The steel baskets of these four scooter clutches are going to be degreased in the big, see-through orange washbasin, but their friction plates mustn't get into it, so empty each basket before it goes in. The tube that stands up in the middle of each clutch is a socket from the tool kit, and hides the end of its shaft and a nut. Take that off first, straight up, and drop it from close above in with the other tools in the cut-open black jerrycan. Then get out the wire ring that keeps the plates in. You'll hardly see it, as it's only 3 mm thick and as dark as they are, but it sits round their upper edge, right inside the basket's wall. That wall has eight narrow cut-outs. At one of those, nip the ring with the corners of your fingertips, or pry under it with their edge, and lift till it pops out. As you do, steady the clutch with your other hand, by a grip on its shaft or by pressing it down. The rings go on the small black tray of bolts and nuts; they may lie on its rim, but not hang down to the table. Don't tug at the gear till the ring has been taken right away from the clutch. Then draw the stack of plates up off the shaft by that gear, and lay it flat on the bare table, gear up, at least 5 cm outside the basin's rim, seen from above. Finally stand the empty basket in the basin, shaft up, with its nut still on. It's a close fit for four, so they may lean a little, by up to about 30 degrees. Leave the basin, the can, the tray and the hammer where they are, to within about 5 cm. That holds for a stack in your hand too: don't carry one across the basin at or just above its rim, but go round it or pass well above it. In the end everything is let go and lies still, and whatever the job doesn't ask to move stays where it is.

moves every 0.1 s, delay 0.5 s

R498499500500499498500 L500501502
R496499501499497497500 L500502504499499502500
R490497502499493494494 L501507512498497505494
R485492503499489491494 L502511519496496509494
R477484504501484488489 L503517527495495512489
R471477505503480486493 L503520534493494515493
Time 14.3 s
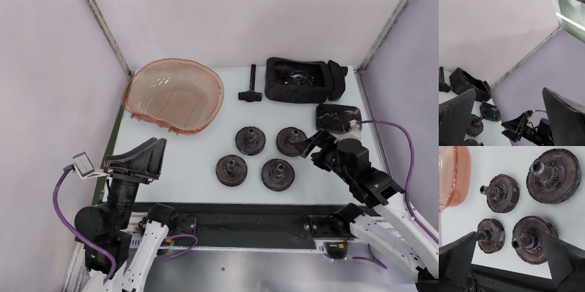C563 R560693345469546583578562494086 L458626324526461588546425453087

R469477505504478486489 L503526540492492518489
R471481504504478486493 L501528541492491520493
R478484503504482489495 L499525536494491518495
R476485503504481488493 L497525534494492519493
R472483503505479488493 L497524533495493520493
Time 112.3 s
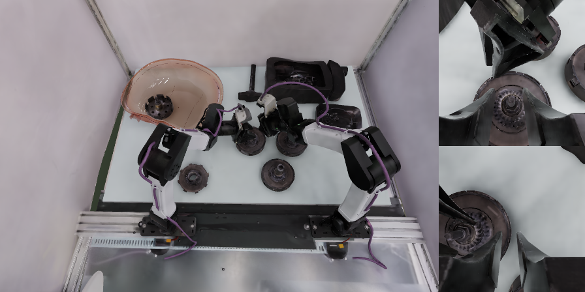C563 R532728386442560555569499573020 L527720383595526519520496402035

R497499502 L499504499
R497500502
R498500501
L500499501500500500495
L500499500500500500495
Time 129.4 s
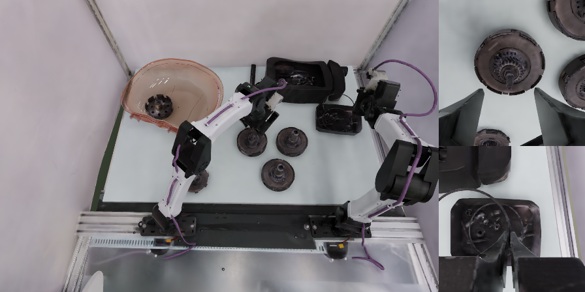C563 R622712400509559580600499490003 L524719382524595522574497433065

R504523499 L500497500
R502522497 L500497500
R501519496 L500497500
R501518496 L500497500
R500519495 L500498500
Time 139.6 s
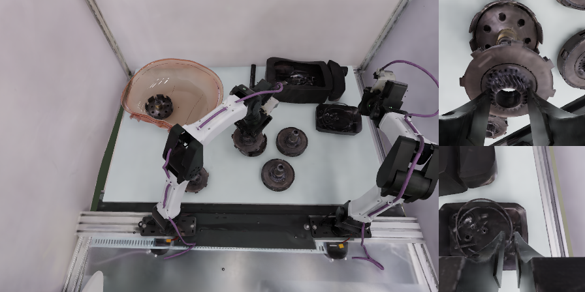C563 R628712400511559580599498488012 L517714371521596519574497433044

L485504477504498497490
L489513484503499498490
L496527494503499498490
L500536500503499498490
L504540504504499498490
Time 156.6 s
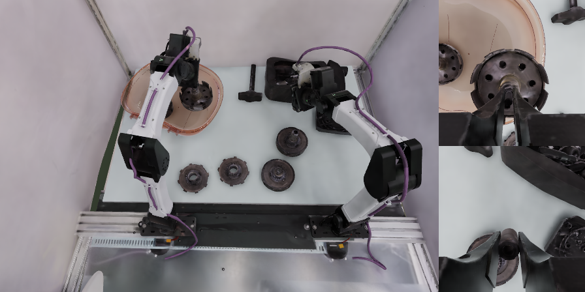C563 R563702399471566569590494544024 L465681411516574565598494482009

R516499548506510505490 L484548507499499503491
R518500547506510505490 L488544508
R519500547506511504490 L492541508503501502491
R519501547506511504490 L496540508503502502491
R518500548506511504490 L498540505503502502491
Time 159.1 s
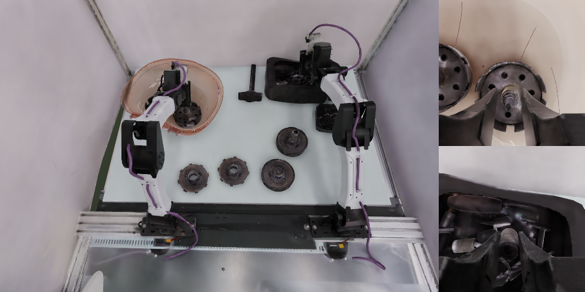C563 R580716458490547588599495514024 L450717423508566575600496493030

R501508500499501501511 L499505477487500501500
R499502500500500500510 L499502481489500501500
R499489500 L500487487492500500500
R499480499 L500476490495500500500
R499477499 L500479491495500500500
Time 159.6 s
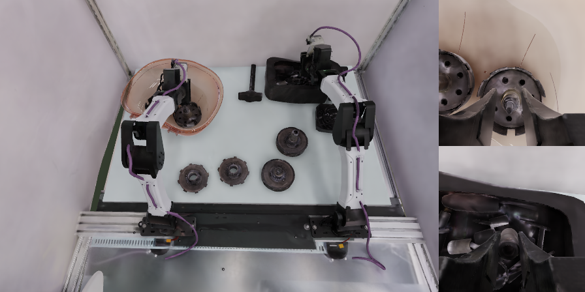C563 R582719458491548587599497512024 L450716423508566575600496493031

R499474499 L500486490496500500500
R499476499 L500497489494500500500
R500480497 L499503488493500500500
R500480497 L500504489494500500500
R499478497 L500502491495500500500
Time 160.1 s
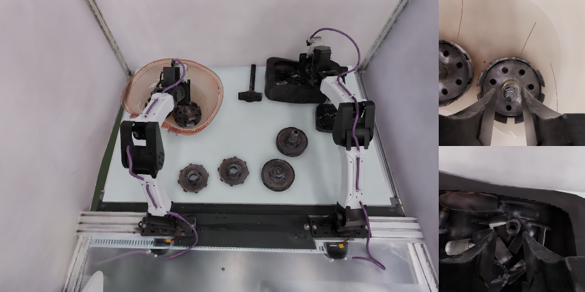C563 R582720458491547588599498512034 L449715420508571570600496493031

R499479498 L499502493496500500500
R499483497 L500501494497500500500
R499487497 L500500496
R499488497 L500500498
R499488497
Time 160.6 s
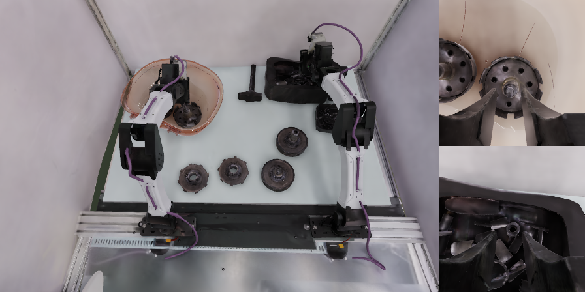C563 R582715459491547588599498512034 L449712420508571570600496493031

R499487498 L500498501
R499487498 L500498501
R499489499 L500498501
R500493499 L500498501
R500494499 L500498501
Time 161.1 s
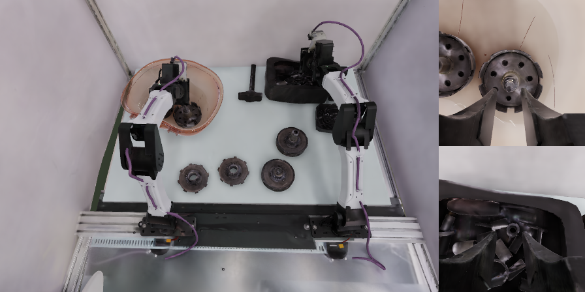C563 R582714459491548587599498512034 L449713417507574567600496493031

R500493500
R500492500
R500492501
R500493500
R500493500
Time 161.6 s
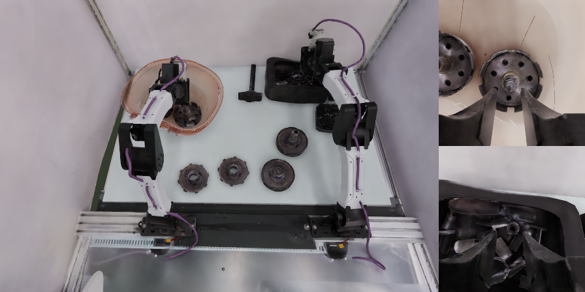C563 R582713458491549587599498512034 L449713417507574567600496493031

R500494500
R500494500
R500495500
R500498500
hold
R500503501
R500505500
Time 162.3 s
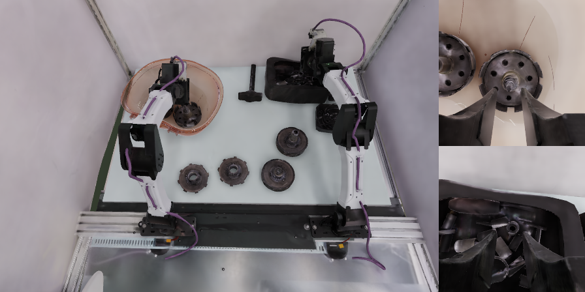C563 R582712458491549587599498512034 L449712417507574567600496493031

R500505500
R500505500
R500505500
R500505500
R500500498 L501498499
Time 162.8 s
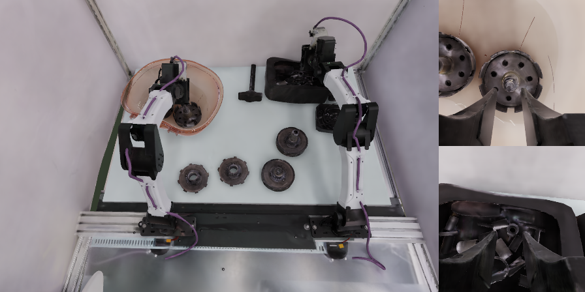C563 R582710458491547588599497512034 L449712418507574567600496493031

R500494497 L503495499
R497485490 L507486497
R496476483498499500500 L511477495
R494472471498497500500 L517468491
R492473462498495500500 L521463487
R489485455498493499500 L525468481497501500500
R486495455498491500500 L526475477496502500500
R483503456499490500500 L527489470496505499500
R481505458499489500500 L528498467497508498500
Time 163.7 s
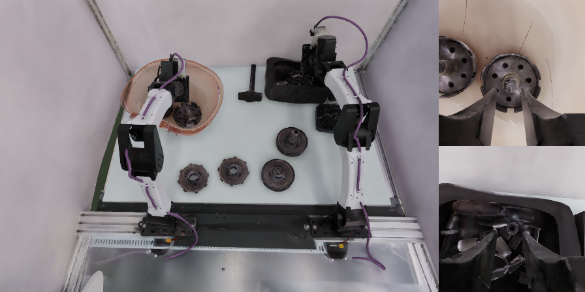C563 R582707457491547588599497512034 L450708419508572569600496493031

R481503458500489500500 L532507464498511497500
R481499459500488501500 L535515462499514497500
R481498458501488501500 L540519466501517496500
R482499458500488501500 L542518468503518495500
R481502457500488500500 L542515470504519494500
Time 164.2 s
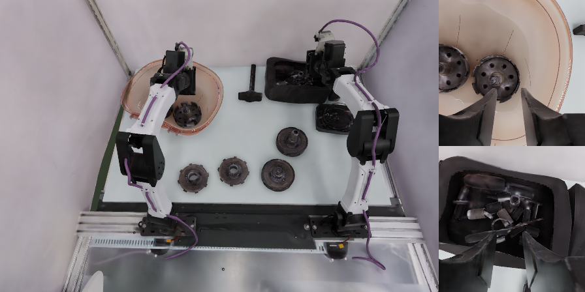C563 R581702438488551585599496517034 L460693415512569572599496488031

R481505457499488500500 L542512471505520494500
R481507456498488500500 L543511471506520494500
R482507456498489501500 L544512471506521495500
R482507456498489501500 L544513469506521495500
R482508455497489501500 L543513469505521495500
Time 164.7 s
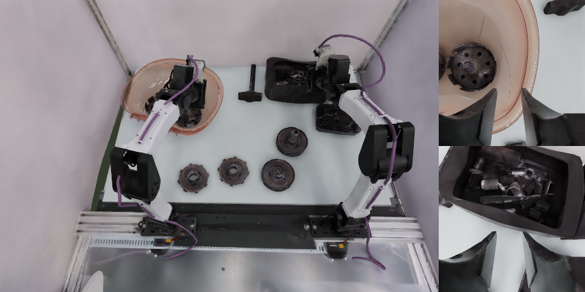C563 R578701420479551583596496527034 L472694401525566571596492473031

R482509455497488500500 L542513469505521495505
R483511454496488500500 L542513469506520495505
R483514452495488500500 L542514468506520495500
R483517450493488500500 L542514467506520495500
R483518449492488500500 L542513467506521495500
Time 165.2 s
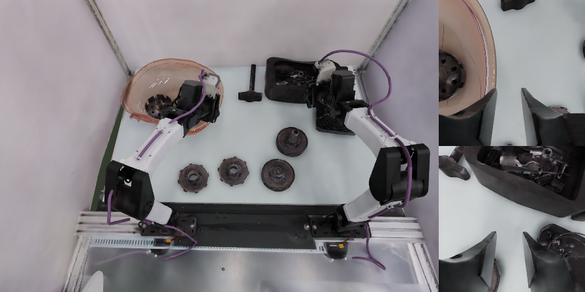C563 R575701403471552581593496536034 L487696390545558568587488453031

R484520448492488500500 L541512467506520495500
R484520448491489500500 L541512466506520495500
R485522447491489499500 L540513466506520495500
R484521447490489499500 L540513466506520495500
R485523446490489499500 L539513466506520496500
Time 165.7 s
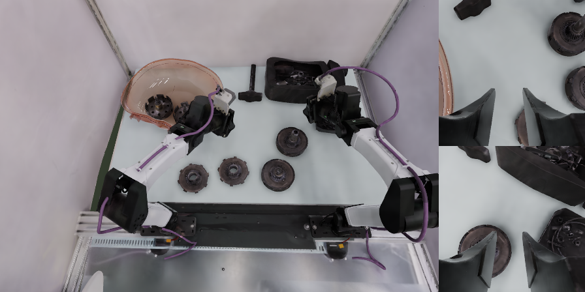C563 R572699386463550579589494545034 L502698379563549560574487434035

R486523446489489499500 L539513465506520496500
R487524446488489499500 L539514465506520496500
R487525447488489498500 L539518464506520496500
R487527448488489498500 L538522465505520497500
R486533457488491498500 L538527467504518498500
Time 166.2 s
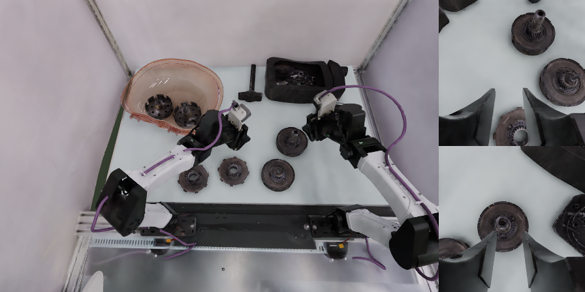C563 R568699368456550575584493554034 L518699367578540548557489418035

R487538468487493498500 L537528469503517498500
R491535481488496498500 L526525477502512500500
R493534492489498498500 L522528482501508501500
R493532498490500498500 L519529485501506501500
R492530502491500499500 L520533486500505502500
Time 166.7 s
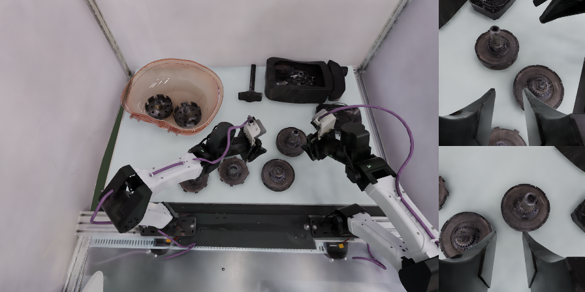C563 R564700351447550569577493564034 L533699355590530533536493407035

R492525502492500500500 L514533489499503503500
R494519503494501501500 L511530491499501503500
R495515502495501501500 L509527494499500503500
R495515501495500501500 L508529494499500503500
R495514500494500500500 L507531494498500504500
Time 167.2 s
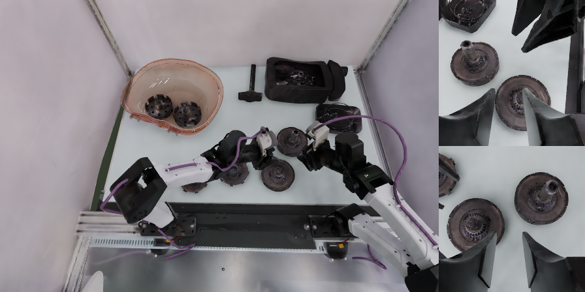C563 R561707345444554563573494569034 L544702348594525523524496403035

R495515499494500500500 L506529495498500504500
R496515498494500500500 L504527495498500504500
R496514498494500500500 L504526495497500504500
R497515497493500500500 L505526494497500504500
R497515497493500500500 L505526494497500504500
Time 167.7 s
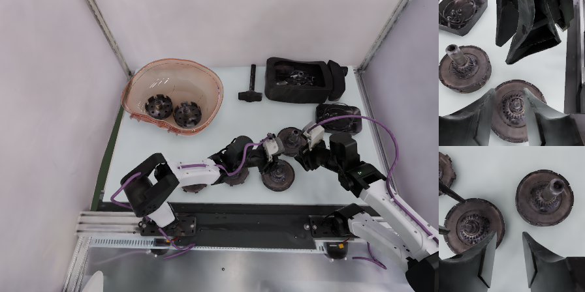C563 R560710346445555563573495568034 L549706345595524520522497402035

R497514497493500500500 L503524495497500504500
R497514497493500500500 L502521496497500504500
R498513497493500500500 L501519497498500503500
R498508497496500500500 L501518497497500503500
R499503497 L501519497497500504500
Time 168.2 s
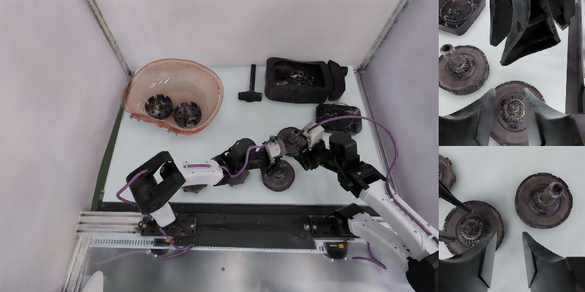C563 R560710347445553564573494568034 L551708345595524520522498402035

R499499498 L500518496497500504500
L499512497498500503500
L498506498
L498504499
L498504499
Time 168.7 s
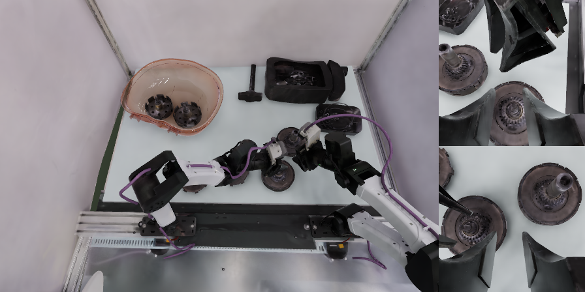C563 R559714346446559560573498568034 L552710344595525520522498402035

L498504499
L498504499
L498503499
L499502499
hold
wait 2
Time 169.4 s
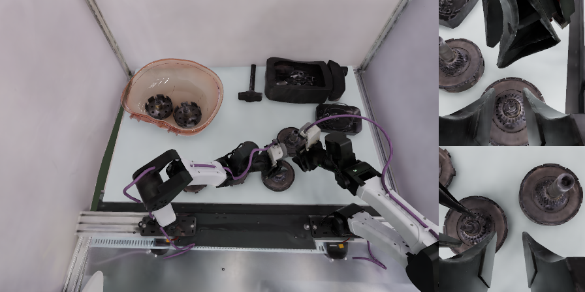C563 R559714346445558560573498568034 L552713344594527520522496402035

R500505499 L500506500
R499509499 L500510499
R497519499500500500485 L500517499
R495524500501500500485 L502519499
R495517502501501501490 L503510500502500497500
R495514505 L505503501503500496500
R495510507504502502500 L506496502503500495500
R495511507504501502500 L506495503503500495500
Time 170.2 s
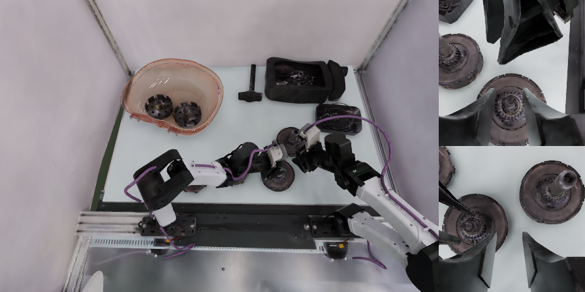C563 R559716345445559559573498569032 L551716343593530520522496403035

R496509505503501501500 L505496503502500496500
R496505507503501502500 L504496502502500496500
R496504507503501502500 L504495502502500496500
R497505506503501502500 L503495502502500496500
R497503504 L503495502502500497496
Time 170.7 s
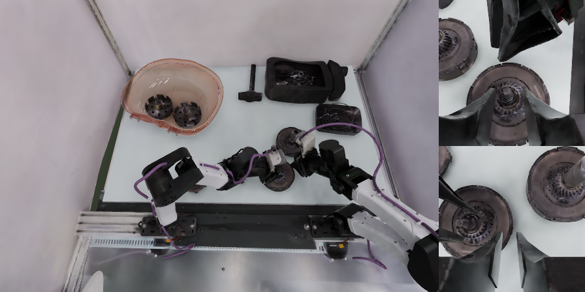C563 R558725343445560558572499569019 L551723342593532519522495403035

R497499504 L503495502502500497500
R497497505 L503494502502500497500
R499497505 L503494502502500497500
R499498504 L503495501
R500499503 L502496501
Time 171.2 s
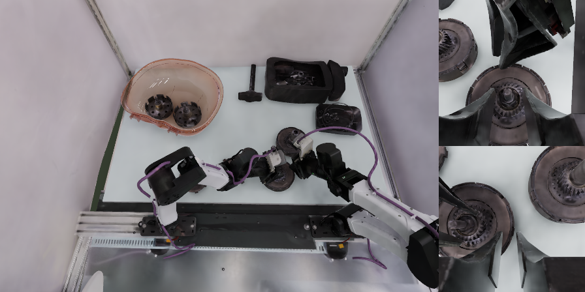C563 R557729344445560558572499569019 L551724343593531519522495403035

L501498500500500499494
L500499500500500500494
L500500500500500500495
hold
hold
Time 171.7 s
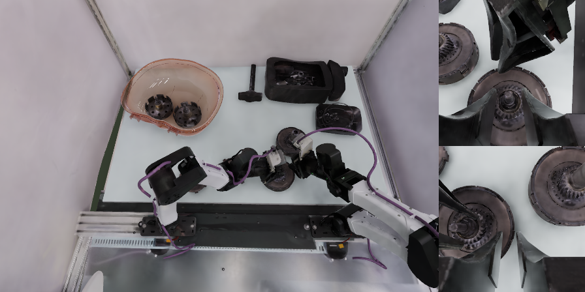C563 R557728345444558559572498569019 L552723343594528520522496402032

hold
L500500500500500500474
L500501500500500500474
L500501500500500500484
L500500500500500500484
L500500500500500500484
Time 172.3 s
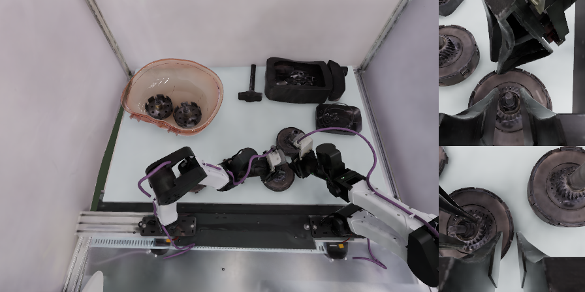C563 R557728345444558560572498569019 L552723343594528520522497402026

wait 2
L500501500
L499502499
L499505499
L498507499
L498508499
L498509499
L498509499
L498509499
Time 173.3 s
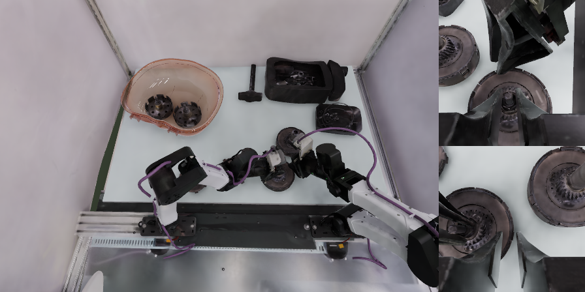C563 R557728345444558560572498569019 L552723343594527520522497402017

L498509499498500503490
L498509499498500503490
L498509499498500503490
L498509499498500503490
L498509499498500503490
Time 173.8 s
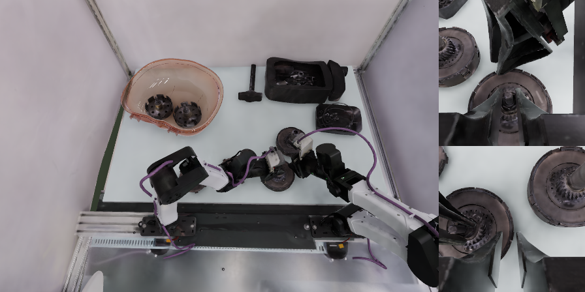C563 R557728345444558560572498569019 L552722343595525520522497402017

L497509498498500503490
L497509499498500503490
L497509499498500503490
L497509499498500504490
L497509498498500504490
L497509498498500504490
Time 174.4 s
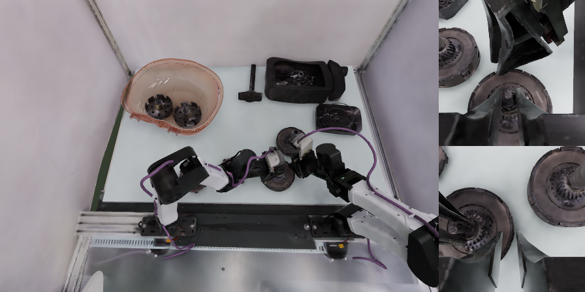C563 R557728345444558560572498569019 L552722343595524521522497402017

R500502500 L497509498498500504490
R500504500 L497508499498500504490
R500507501 L497508499499500503490
R499508502 L497508498498500503490
R498504504 L498507498499500503490
R497502506503500501500 L498507499499500503490
R497500507504500502500 L498506499
R498501507504500501500 L498506499
R499503505 L498506499
R499505503 L498506499
R500505502 L498506499
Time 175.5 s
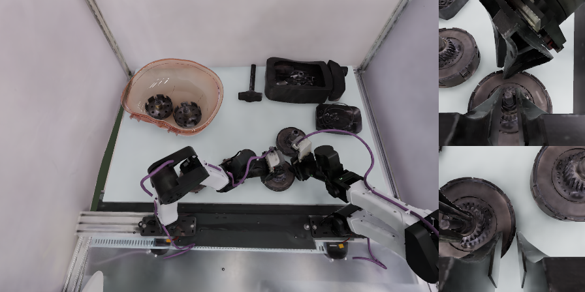C563 R557732343445561558572500569019 L552722343595524521522497402017

R501505501 L498506499
R501504500 L498506499
R501505499 L498506499
R502505498 L498506499
R502505499 L498506499
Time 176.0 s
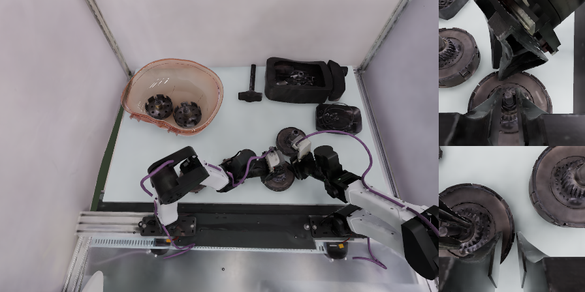C563 R556733345444558560572499569019 L552722343595524521522497402017

R502505498 L498506499
R502505498 L498506499
R502504498 L498506499
R502504498 L498506499
R502504498 L498506499
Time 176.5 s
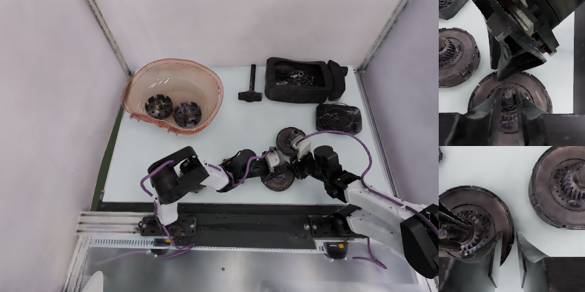C563 R556733346444557560572498569019 L552722343595524521522497402017

R502504498 L498506499
R502504498 L498506499
R502503498 L498506499
R503503497 L498506499
R503503497 L498506499
R503504497 L498506499
R503505497498500499480 L498506499
R503505497498500499480 L498506499
R503505497498500498486 L498506499
R501505495498499499491 L498506499
R501505495498499499491 L498506499
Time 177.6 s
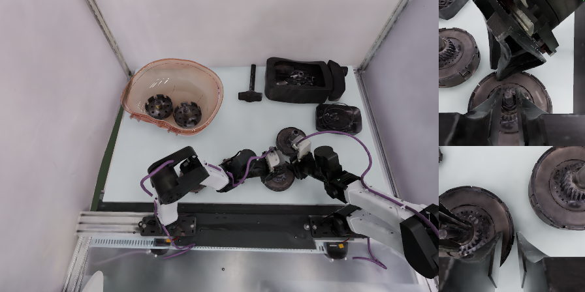C563 R556733346444556560572498569019 L552722343595524521522497402017

R501505495498499499491 L498506499
R501505495 L498506499
R501505495497499499491 L498506499
R501505495497499499491 L498506499
R501505495 L498506499
R501504495 L498506499
R501504496 L498506499
R500503496 L498506499
R500503497 L498506499
R500503497 L498506499
R500503497 L498506499
R500503497 L498506499
R500503497 L498506499
R500503497 L498506499
R500503497 L498506499
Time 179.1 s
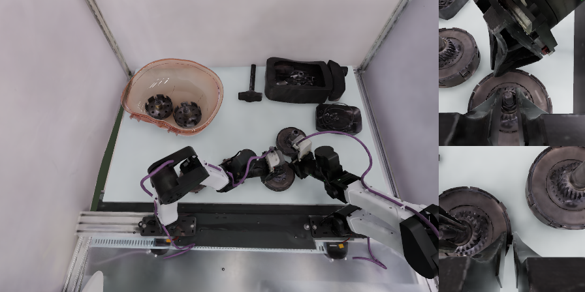C563 R557733346444556561573497568009 L552722343595524521522497402017

R500503497 L498506499
R500502497 L498506499
R500502497 L498506499
R500503497498500499514 L498506499
R500503497498500499509 L498506499
R500503497498500500508 L498506499
R499502496 L498506499
R498500499 L498506499
L498506499
R499500499 L498506499
R500500498 L498506499
L498506499
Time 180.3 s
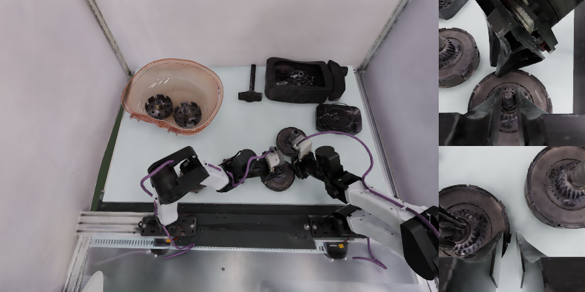C563 R557733346445556561572496569017 L552722343595524520522497402017

L498506499
R500500499500501501482 L498506499
R500500500500501501482 L498506499
R501500501501502500490 L498506499
R502500503502502499495 L498506499
R502500503502502499495 L498506499
R502500503502501499495 L498506499
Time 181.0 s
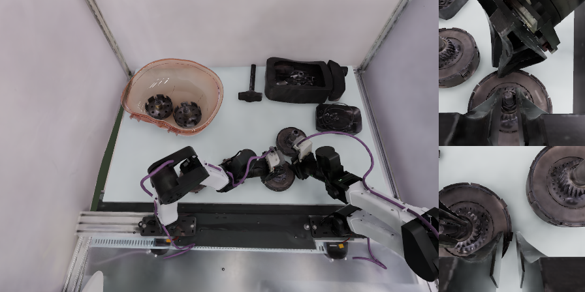C563 R557733345444557560572498570014 L552722343595524520522497402017

R501500502 L498506499
R501500502 L498506499
R502500501 L498506499
R502500501 L497506499
R501500501 L498506499
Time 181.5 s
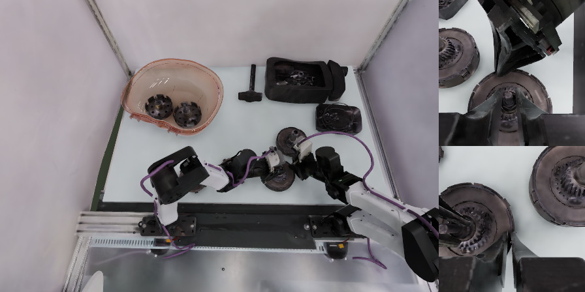C563 R557733345443557560572499569005 L552722343595525520522497402017

R501499502 L498506499
R501499502 L497506499
R501500502 L498506499
R501500502 L498506499
L498506499
L497506499
L498506499
